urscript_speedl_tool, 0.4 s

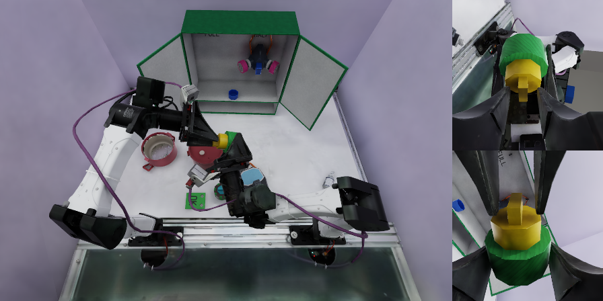R 16 507 314, -26 -23 94, 33 -93 -14, 62. L -41 486 313, 95 31 2, 31 -94 -13, 34. Camera 850, 0 87 49, 100 0 0

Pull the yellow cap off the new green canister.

speedl(in_tool([-0.001, -0.001, 0.000, 0.00, 0.00, -0.01]), a=5) # right
rq_move(190) # right
speedl(in_tool([0.000, 0.000, 0.000, 0.00, 0.00, 0.00]), a=5) # left
rq_move(144) # left
